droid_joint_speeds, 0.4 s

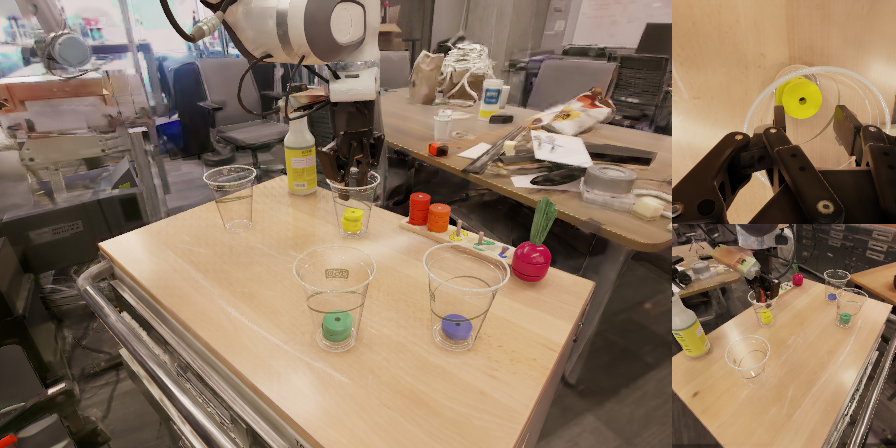R joints 10 35 -5 -92 3 128 99, 693 78 85, 1 -1 -100, 100 -7 1, 42. Camera 216 -332 355, 64 61 -47, 68 -73 -2

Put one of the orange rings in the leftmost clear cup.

[0.00, -0.08, 0.00, 0.07, 0.00, -0.16, 0.00, 0.51]
